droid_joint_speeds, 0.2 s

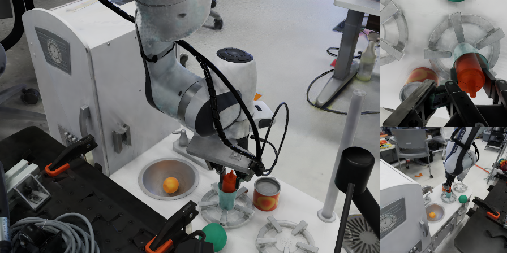R joints 0 66 0 -98 3 167 -20, 614 -3 96, 6 1 -100, -29 96 0, 35. Camera 20 -437 809, 58 55 -60, 69 -72 0

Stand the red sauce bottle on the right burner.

[0.00, -0.14, 0.00, -0.15, 0.00, 0.01, 0.00, 1.00]
